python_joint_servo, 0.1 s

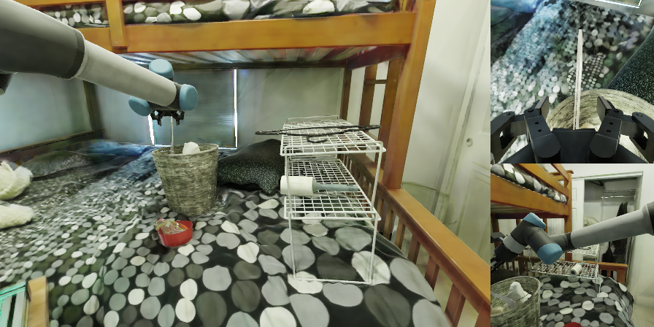R joints -152 -58 76 -144 -63 -29, 605 594 358, 26 65 -71, 91 -41 -3, 60. Camera 218 -463 514, 57 76 -30, 80 -60 0
arm.servo_j([-2.662, -1.011, 1.318, -2.518, -1.099, -0.500])
arm.gripper.move(0.060)

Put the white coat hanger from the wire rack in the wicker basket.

arm.servo_j([-2.679, -1.054, 1.331, -2.480, -1.084, -0.512])
arm.gripper.move(0.085)
